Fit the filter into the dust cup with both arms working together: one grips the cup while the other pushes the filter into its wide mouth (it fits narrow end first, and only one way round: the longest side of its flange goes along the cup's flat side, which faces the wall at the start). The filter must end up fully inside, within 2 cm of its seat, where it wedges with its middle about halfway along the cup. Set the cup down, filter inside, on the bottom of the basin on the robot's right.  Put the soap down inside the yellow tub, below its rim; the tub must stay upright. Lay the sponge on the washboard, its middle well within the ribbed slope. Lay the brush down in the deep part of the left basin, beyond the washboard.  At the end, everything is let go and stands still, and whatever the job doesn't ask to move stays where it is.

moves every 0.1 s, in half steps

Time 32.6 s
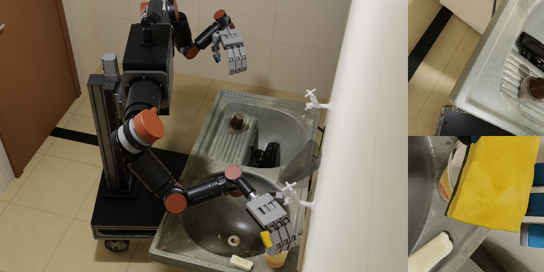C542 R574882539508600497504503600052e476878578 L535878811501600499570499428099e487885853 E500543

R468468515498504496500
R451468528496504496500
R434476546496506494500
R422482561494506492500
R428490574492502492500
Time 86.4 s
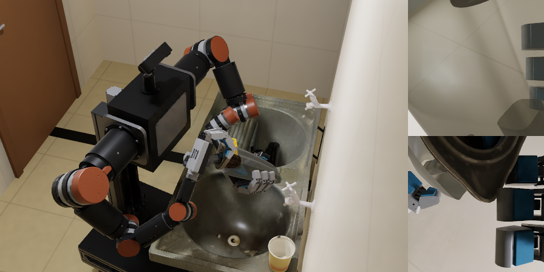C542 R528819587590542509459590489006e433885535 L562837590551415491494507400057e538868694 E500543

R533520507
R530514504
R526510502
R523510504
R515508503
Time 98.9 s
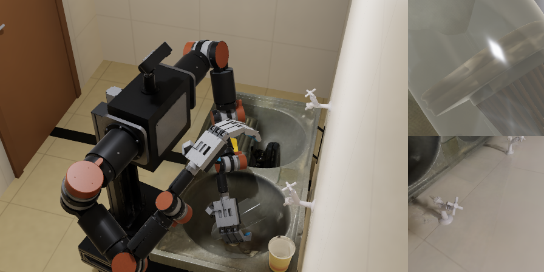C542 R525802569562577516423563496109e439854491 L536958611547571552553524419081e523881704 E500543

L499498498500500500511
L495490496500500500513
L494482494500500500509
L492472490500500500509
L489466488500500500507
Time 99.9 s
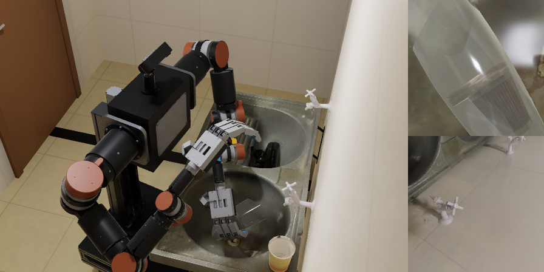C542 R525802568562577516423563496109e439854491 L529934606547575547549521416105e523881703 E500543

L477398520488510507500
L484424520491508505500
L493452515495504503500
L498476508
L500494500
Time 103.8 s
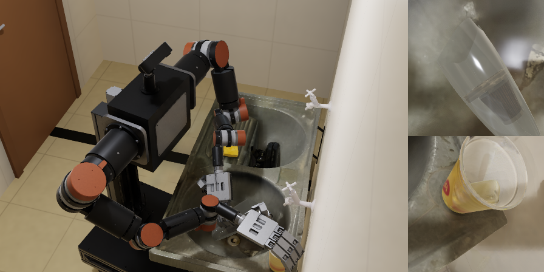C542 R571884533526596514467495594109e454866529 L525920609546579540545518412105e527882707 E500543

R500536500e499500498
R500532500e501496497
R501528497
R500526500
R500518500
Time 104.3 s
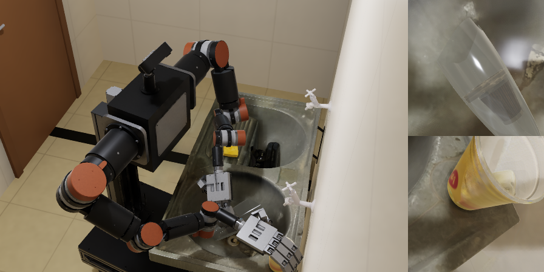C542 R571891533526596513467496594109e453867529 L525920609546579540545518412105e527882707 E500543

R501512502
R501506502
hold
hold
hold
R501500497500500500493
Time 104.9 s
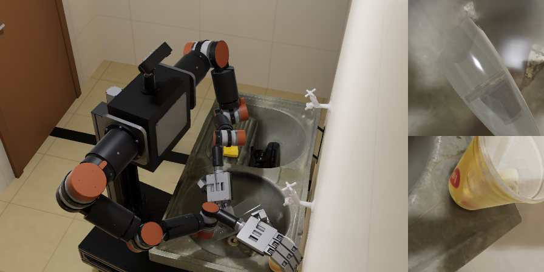C542 R571893533526596513467496594105e453867530 L525920609546579540545518412105e527882707 E500543

R503500496500500500493
R503500496500500500493
R502500495500500500492
R502500495500500500494
R503498496500500500495
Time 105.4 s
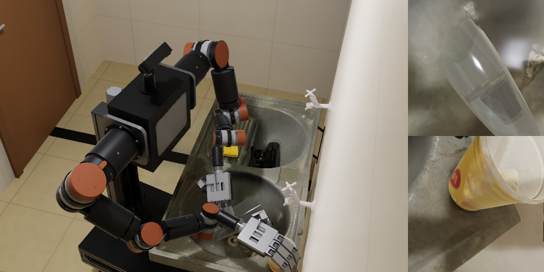C542 R572893532526596514467495594088e453867530 L525920609546579540545518412105e527882707 E500543

R502498499500500500487
R500500500500500500490e505492493
Re503492494
hold
hold
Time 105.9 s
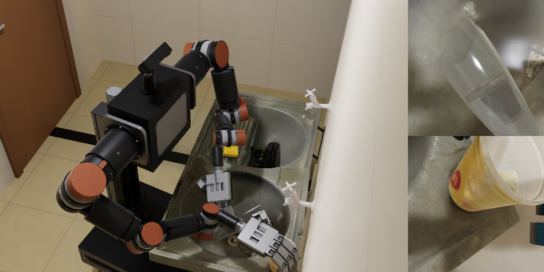C542 R572893532526596513467496594077e454866529 L525920609546579540545518412105e527882707 E500543

hold
hold
hold
hold
hold
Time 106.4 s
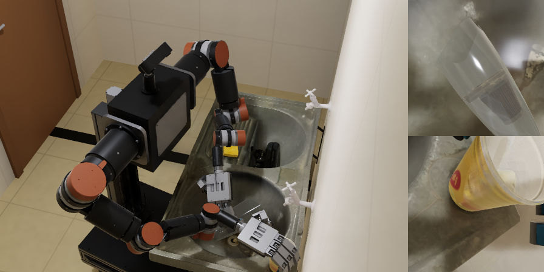C542 R572893532526596514467495594077e454866529 L525920609546579540545518412105e527882707 E500543

hold
R498498501
R497496504
R496496509
R494496515
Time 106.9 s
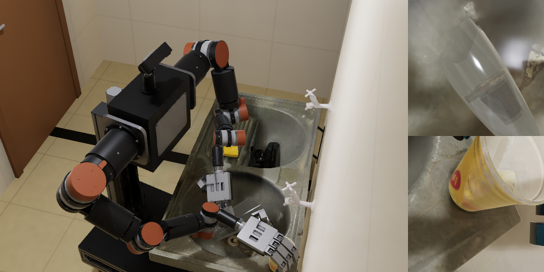C542 R571892533526596513467496594077e454866529 L525920609546579540545518412105e527882707 E500543

R493498520
R492500523
R493502520
R494502517
R495502512e505494497
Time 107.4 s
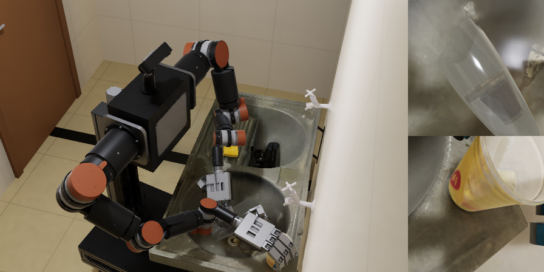C542 R569892538526596514467495594077e454867531 L525920609546579540545518412105e527882707 E500543

R498502508e506492494
hold
hold
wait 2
R500500500500500500514
R500500500500500500514
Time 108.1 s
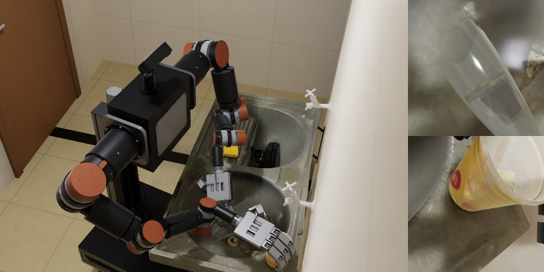C542 R569893539526596514467495594084e454866530 L525920609546579540545518412105e527882707 E500543

R500500500500500500505
hold
hold
hold
R500500500500500500517
R498500501500500500517
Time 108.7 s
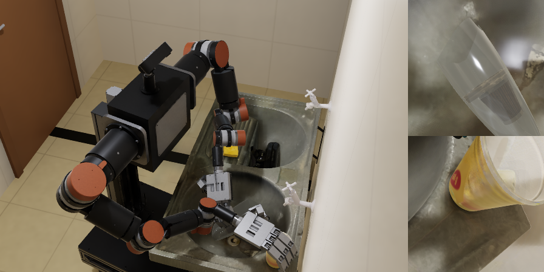C542 R569893539526596514467495594098e454866530 L525920609546579540545518412105e527882707 E500543

R498494501500500500516
R498488501500500500510
R498470501500500500506
R498458501
R492446502
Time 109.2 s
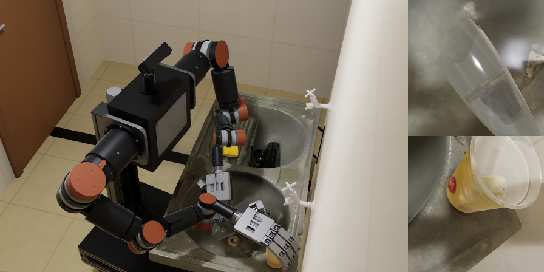C542 R568886539525596513467496594111e455865529 L525920609546579540545518412106e527882707 E500543

R485440501
R475434505
R466428509
R473446508
R484466504
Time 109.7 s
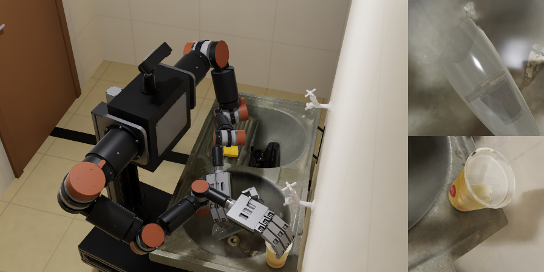C542 R562870541525596513467496594111e456863525 L525920609546579540545518412106e527882707 E500543

R492482502
R498494501
hold
hold
hold
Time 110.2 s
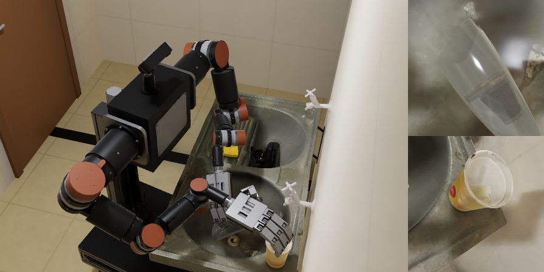C542 R561868541525596513467496594111e456863525 L525920609546579540545518412106e527882707 E500543

hold
hold
hold
hold
hold
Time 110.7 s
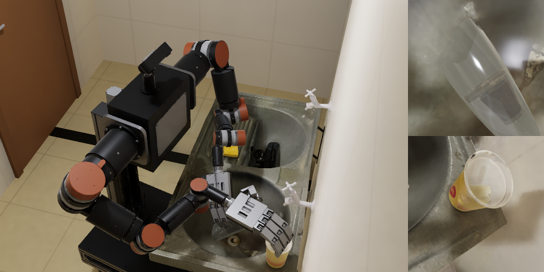C542 R561868541526596513467496594111e456863525 L525920609546579540545518412106e527882707 E500543

hold
hold
hold
hold
hold
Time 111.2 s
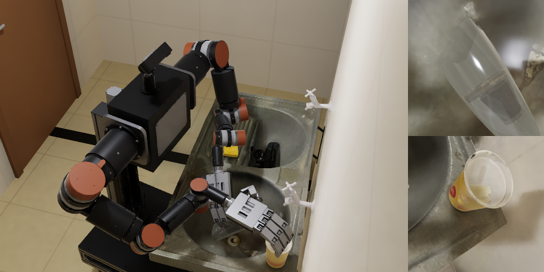C542 R561868541526596513467496594111e456863525 L525920609546579540545518412106e527882707 E500543

done
